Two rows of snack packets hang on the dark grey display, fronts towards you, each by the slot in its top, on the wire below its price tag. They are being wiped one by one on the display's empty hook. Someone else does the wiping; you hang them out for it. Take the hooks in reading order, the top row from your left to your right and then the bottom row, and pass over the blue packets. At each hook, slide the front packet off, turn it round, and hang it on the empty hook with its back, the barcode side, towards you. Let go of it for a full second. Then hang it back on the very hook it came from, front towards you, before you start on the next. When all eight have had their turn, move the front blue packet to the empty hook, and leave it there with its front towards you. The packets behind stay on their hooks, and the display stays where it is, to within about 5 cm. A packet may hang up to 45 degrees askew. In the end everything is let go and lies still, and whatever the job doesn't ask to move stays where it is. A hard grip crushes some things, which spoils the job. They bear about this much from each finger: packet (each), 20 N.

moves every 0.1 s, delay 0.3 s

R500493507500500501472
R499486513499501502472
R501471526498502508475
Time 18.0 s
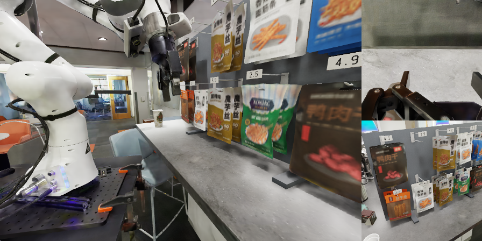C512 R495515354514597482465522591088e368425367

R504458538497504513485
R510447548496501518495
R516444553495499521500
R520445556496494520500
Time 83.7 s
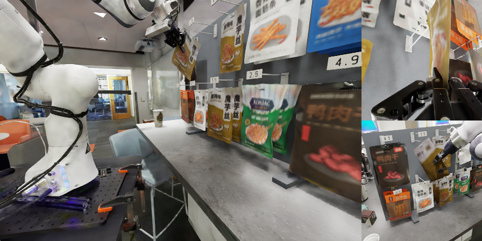C512 R507456457547567558421502562008e405430327

R491497504521477493500
R490497504523478494500
R492496504525479495500
R492495504526480495500
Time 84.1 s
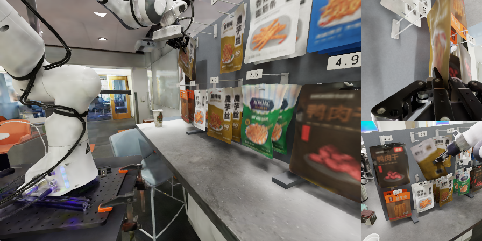C512 R509456458536555575410502543008e416439317

R496493506524484496500
R500491507520488497500
R500489507516492498500
R502488506511496499500
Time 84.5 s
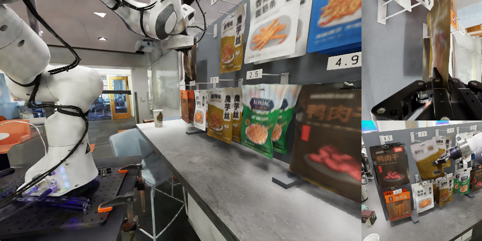C512 R511458459524539589403501525008e430452309

R505487505508498499500
R506488505505500499500
R507489504504500499500
R508491505504500499500
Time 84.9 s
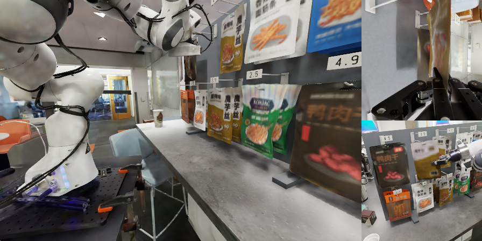C512 R513458461516528595401499517008e440464306

R509492505504500499500
R508493504503500499500
R505493503503500499500
R502493502503501499500
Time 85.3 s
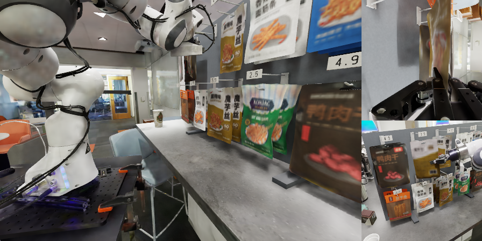C512 R515457462516527595401499516008e443464307

R500494501503501499500
R500495500
R500495500
R499495500
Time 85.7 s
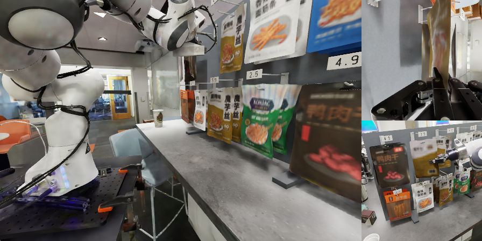C512 R516457463515526595401499516008e444465308

R498496501
R498498501
R497500500
R497501500
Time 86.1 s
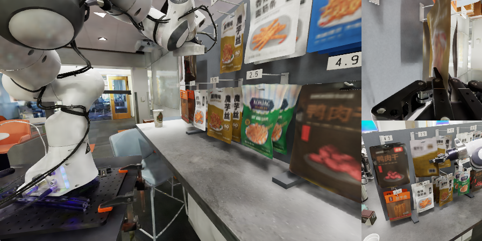C512 R517456463516525595401499517008e444465308

R498500499
R498500499
hold
hold
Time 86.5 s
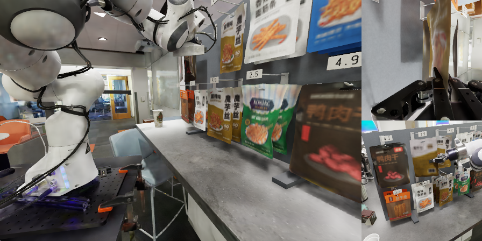C512 R516456463517524596401500517008e445465308

hold
hold
hold
hold
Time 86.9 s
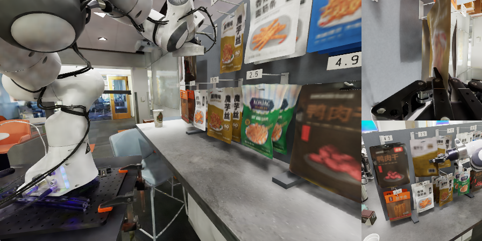C512 R516456463516524596401500517008e445466308

R504500501
R508500502
R511500504
R515499506
R517499508
R517498509
R514498508
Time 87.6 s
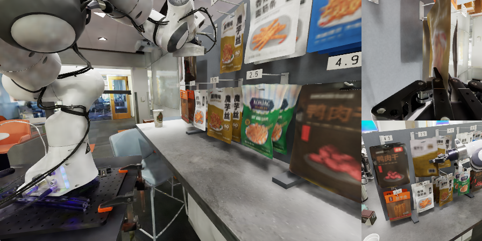C512 R517456463516524596402499517008e445466308

R513499507
R513501506
R513502505498500497500
R513504505498499497500
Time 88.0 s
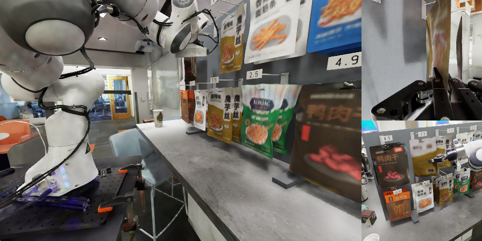C512 R520456464516523596402497517008e448466310

R513505506498499497500
R511504505498499498500
R509502504
R507502503
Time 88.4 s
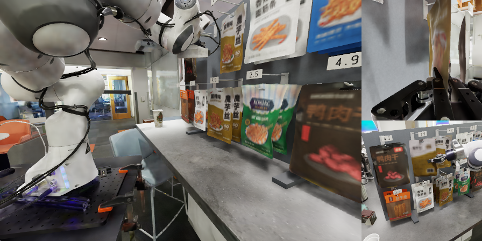C512 R522457465516523596402497517008e449467310

R506501503498500497500
R506501503498500497500
R506501503498500497500
R505501503
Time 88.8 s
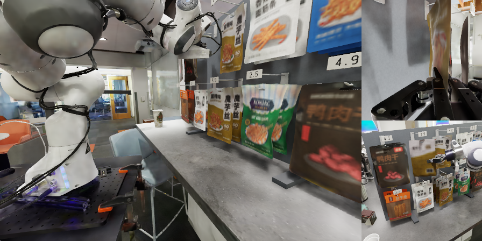C512 R523457466516523596402497517008e450467311

R504501502
R503501502
hold
hold
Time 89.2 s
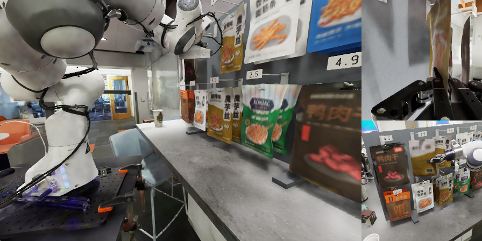C512 R524458466516523596401499517008e451467312

hold
hold
R498501499
R498501499
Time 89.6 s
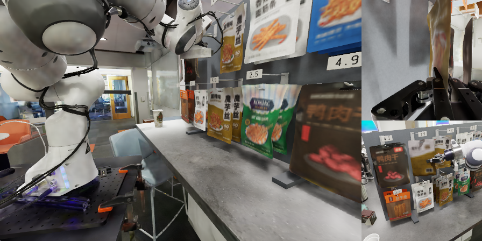C512 R525458466517524596402501517008e451465312

R498501499
R498501499
R498501499
R498501499
R498500499
R498500499
R498500499
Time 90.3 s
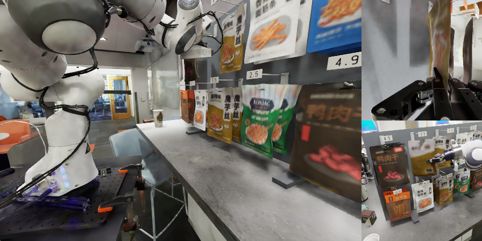C512 R525458466517524596402500517008e451465312

R498500499
R498500499500499500540
R498500499500499500540
R499500499500499500540
R499499499501500500540
R500498498501500500532
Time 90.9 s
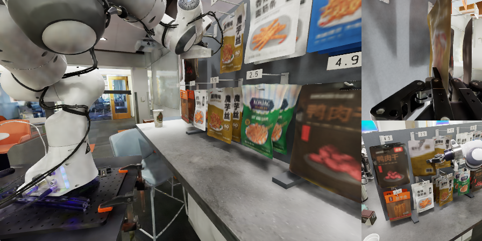C512 R525458467517525596401500517015e451465312

R500498498501500500523
R500498499501500500513
R499498500
R499498500
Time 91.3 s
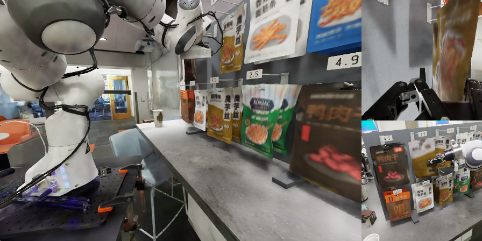C512 R525458466516525595401500517051e451465312

R499498500
hold
hold
hold
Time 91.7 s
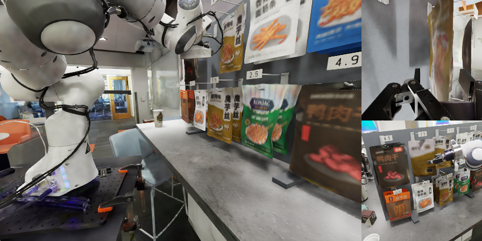C512 R525458466516525596401500517060e451465312

hold
hold
hold
hold
